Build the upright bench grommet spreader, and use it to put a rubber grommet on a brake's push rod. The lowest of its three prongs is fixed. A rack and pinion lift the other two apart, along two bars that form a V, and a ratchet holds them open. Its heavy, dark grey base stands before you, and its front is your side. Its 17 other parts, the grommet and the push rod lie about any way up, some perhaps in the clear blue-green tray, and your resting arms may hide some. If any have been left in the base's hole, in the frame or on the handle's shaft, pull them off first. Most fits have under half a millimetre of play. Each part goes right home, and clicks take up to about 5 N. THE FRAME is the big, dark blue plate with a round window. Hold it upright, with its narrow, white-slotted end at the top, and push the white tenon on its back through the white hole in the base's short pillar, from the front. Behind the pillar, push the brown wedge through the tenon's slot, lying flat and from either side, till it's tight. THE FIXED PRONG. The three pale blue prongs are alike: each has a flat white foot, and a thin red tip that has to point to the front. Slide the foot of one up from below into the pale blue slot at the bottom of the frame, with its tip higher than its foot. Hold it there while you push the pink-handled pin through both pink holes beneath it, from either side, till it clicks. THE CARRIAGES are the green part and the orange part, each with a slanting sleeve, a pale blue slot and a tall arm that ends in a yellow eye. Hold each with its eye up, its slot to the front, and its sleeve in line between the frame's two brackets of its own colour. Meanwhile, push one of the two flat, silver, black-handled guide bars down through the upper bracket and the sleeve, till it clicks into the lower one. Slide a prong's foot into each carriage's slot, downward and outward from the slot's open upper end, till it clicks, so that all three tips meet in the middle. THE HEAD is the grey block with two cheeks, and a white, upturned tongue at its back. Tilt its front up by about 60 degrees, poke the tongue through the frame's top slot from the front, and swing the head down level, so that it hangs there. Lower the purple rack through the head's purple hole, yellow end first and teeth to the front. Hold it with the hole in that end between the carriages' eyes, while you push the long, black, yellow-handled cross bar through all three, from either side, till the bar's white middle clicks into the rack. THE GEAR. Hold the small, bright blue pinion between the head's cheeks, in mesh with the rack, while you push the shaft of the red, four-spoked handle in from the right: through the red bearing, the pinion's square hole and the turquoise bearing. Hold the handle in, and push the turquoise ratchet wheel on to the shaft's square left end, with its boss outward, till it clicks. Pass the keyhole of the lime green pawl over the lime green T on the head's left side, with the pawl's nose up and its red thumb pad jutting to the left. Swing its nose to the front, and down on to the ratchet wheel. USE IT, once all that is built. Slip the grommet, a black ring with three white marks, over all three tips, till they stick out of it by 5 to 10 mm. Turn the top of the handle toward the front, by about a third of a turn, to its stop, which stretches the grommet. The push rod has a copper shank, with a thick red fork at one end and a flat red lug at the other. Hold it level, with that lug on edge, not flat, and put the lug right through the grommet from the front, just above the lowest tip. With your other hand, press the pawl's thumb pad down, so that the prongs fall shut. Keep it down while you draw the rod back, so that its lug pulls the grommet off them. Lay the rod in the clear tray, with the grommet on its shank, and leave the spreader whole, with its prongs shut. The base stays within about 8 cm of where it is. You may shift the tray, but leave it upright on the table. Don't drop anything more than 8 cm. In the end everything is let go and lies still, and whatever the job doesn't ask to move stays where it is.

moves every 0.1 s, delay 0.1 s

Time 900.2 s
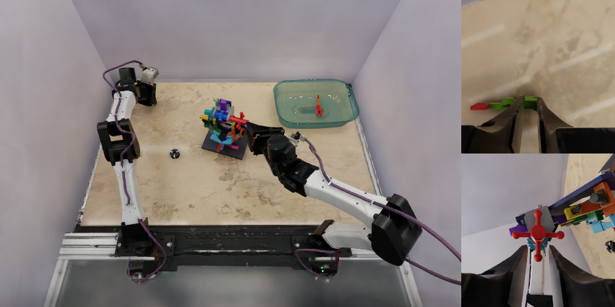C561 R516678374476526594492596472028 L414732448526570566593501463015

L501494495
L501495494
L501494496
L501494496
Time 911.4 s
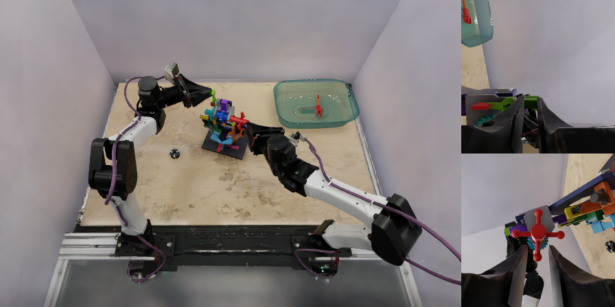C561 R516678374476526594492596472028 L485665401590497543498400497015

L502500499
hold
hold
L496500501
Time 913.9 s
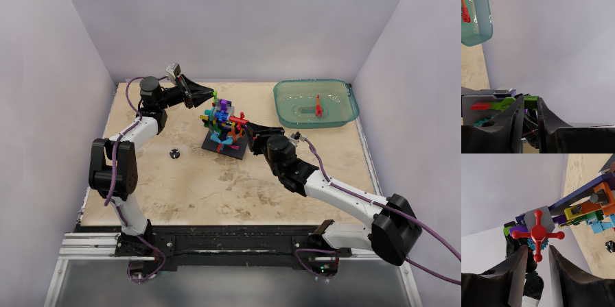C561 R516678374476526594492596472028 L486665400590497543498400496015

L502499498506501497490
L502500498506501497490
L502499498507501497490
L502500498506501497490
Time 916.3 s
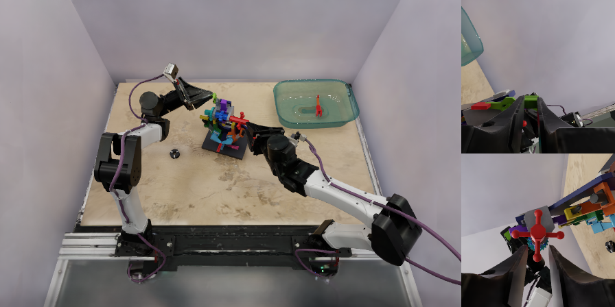C561 R516678374476526594492596472028 L486664398589477539491406466015

L499500498507501495490
L499500499505501496490
L499501499503501496490
L499500500502501497490
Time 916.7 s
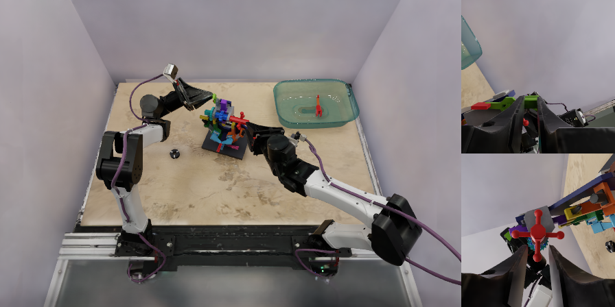C561 R516678374476526594492596472028 L486664397589473537489409461015

L499501500501501497490
hold
hold
hold
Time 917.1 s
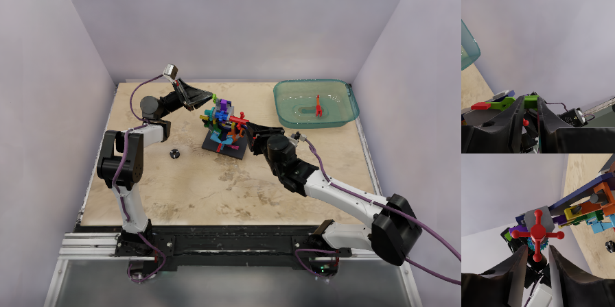C561 R516678374476526594492596472028 L486664397588471537487409460015

hold
hold
hold
hold
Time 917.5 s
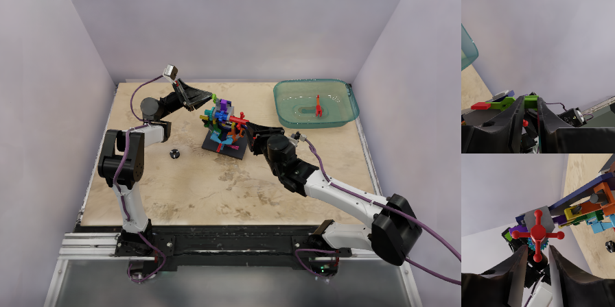C561 R516678374476526594492596472028 L486664397588470537486410460015

hold
L501500500500500501508
hold
hold
hold
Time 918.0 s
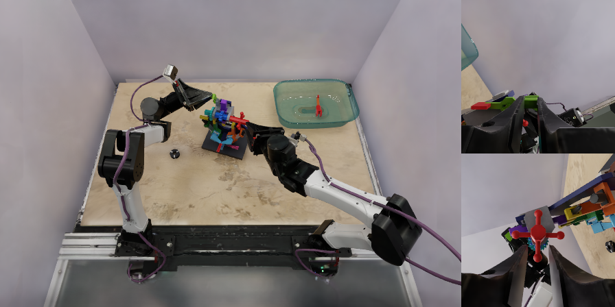C561 R516678374476526594492596472028 L486664397588470537486409460016

hold
L500500499
L499500498
L499501497
L499501496
L499502495
L498502494
L498503493500500500509
L498504492
L498504491
L498505491
L498505491
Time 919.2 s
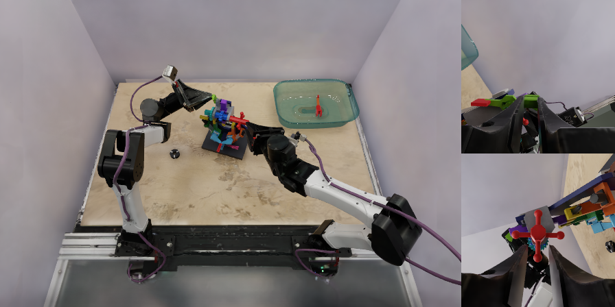C561 R516678374476526594492596472028 L485665397588470536486410459016

L498506491
L498506492
L498506492
L499507492498500501514
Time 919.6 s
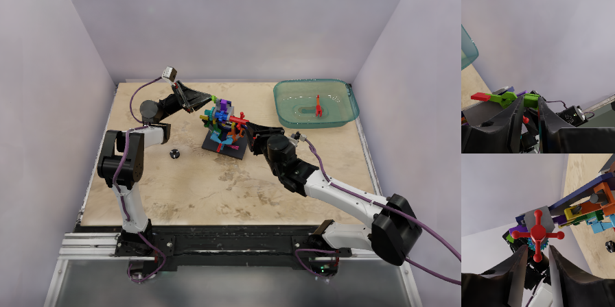C561 R516678374476526594492596472028 L485665396588469536486410458017

L498508492
L498506493
L497498497500498499490
L498497497501498498489
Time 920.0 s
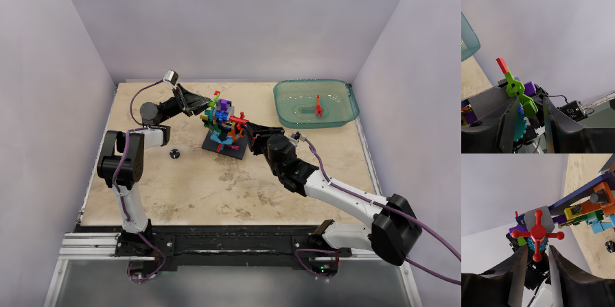C561 R516678374476526594492596472028 L485669394590473534487409461029

L498496498501497498492
L497494499501496498500
L497494500501496497500
L497493500502496497500
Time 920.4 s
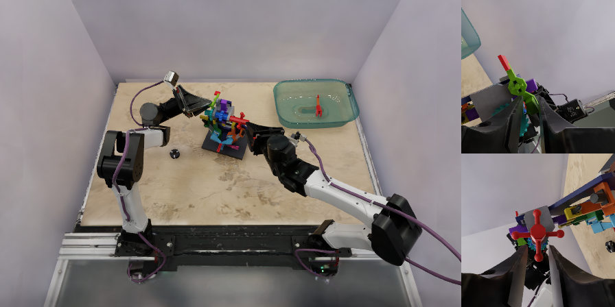C561 R516678374476526594492596472028 L485669393590473534487408462019

L497493500502496497500
L497493500501497498500
L498493500501497498500
L499493500
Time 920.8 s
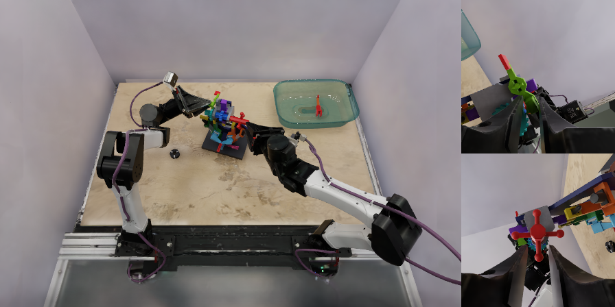C561 R516678374476526594492596472028 L485669393589473535487409462019

L499494501
L499495502
L499495502
L499496502
